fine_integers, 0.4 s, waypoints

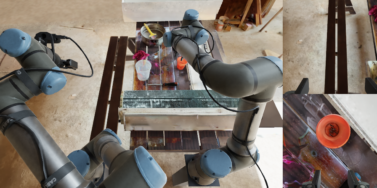R 681 -239 165, -1 0 -100, -69 -72 1, 45. L 378 364 416, 48 -1 -88, -1 -100 0, 87. Camera -122 24 997, 52 0 -85, -1 -100 0
68111,-23934,16533,29095,-11731,-93,4546,37790,36406,41585,30411,-96,7734,8736

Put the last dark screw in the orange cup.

done
